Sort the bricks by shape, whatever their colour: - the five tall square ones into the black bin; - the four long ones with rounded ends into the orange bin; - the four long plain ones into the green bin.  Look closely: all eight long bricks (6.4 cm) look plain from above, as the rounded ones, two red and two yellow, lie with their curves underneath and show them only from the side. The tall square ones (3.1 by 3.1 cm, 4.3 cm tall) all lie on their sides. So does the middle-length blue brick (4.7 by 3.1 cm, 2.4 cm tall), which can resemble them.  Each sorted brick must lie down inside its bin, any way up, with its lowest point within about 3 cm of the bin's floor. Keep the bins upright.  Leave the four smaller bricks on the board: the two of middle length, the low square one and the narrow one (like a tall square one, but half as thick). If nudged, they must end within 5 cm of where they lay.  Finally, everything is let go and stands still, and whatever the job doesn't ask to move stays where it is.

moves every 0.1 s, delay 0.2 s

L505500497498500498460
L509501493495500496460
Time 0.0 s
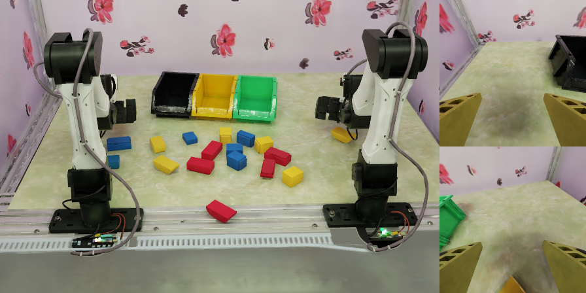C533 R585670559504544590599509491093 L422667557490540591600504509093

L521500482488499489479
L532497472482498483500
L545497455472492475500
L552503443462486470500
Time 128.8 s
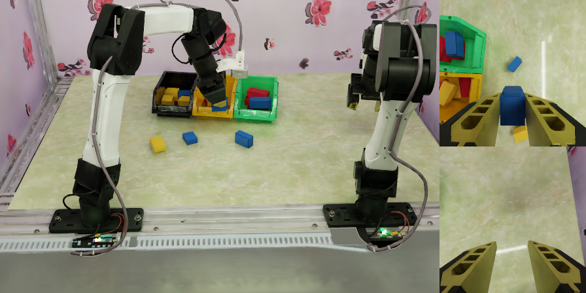C533 R595656536506593537599500485047 L498652542540592500499500400031

L452494549496503494490
L455497545497500495490
L459500542497498495490
L469504530498497497490
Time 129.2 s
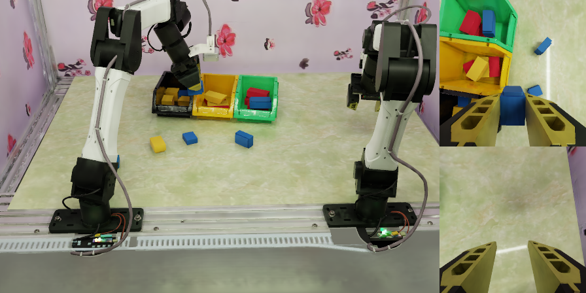C533 R595656536506593537599500485047 L481652565545589502503501400031

L477508523498497498490
L488509508497499499490
L495508503
L500503496
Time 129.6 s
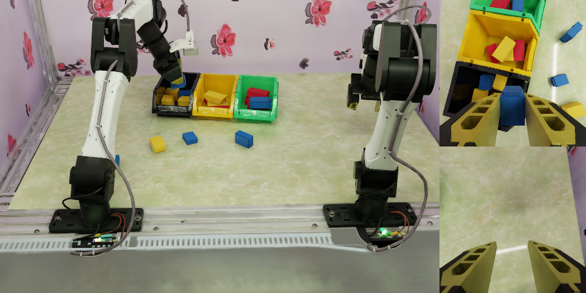C533 R595656536506593537599500485047 L470657578547588506508502400031

L502499495
L502497495
L501496495
L502496495
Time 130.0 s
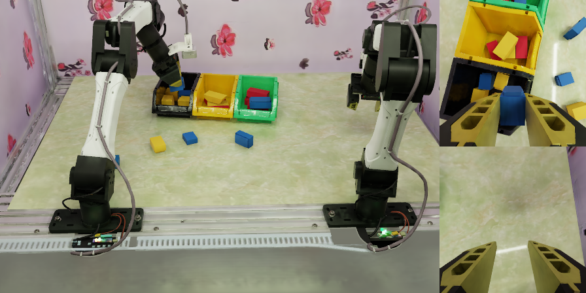C533 R595656536506593537599500485047 L470658578547588505508502400031

L502496495
L501497495
L501497496
L501497497
L501498498
L500501498
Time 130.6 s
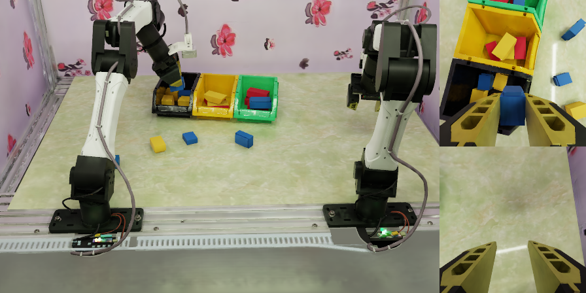C533 R595656536506593537599500485047 L471657577548588504507501400031

L500503498
L500503499
L500503499
L500503499
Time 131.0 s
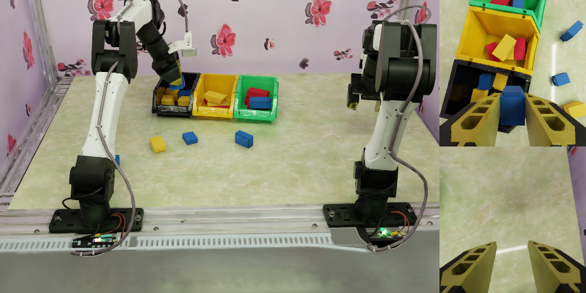C533 R595656536506593537599500485047 L471656577548588504507501400031

L500503499
L500503499
L499503499
L499502500
L500501500
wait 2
L500490503506501499490
L500480506512502498490
L501490511517505498490
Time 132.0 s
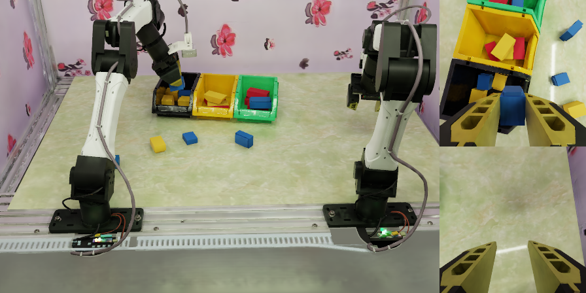C533 R595656536506593537599500485047 L470659576548588502507498400031

L502491518524507497490
L502500518521506497490
L502510517515504497490
L501511514509502498490
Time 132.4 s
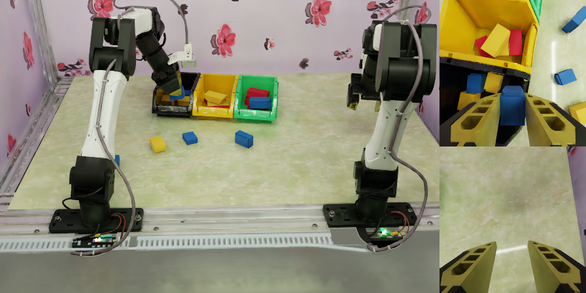C533 R595656536506593537599500485047 L470666575548588504502503400031

L500513510505501499490
L500513509504500501490
L499512508503500501490
L499504508504500501490
